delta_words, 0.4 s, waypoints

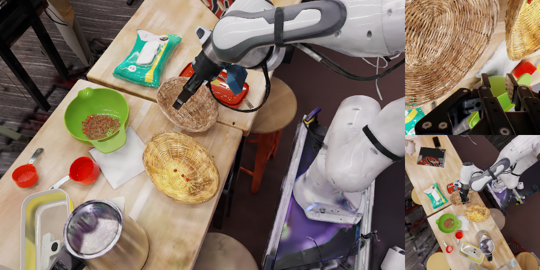R -69 721 542, -57 77 -27, -23 -47 -85, 26. Camera 848, 0 86 52, 100 1 0

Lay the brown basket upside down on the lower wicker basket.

R left 18 down 29 away 164 tipnear 2 ccw 20 tipleft 24 close 1
